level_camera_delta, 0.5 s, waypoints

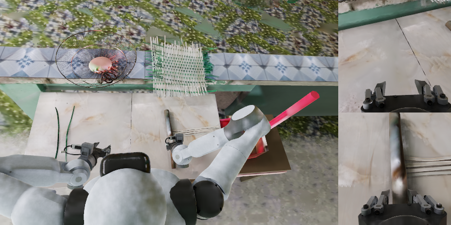R 138 1192 406, -7 87 50, 99 1 11, 38. L -229 1047 335, 13 77 63, 98 0 -20, 60. Camera 1217, 9 89 46, 99 -10 0

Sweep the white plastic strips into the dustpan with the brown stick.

R581502512500501499497 L500500500500500500501
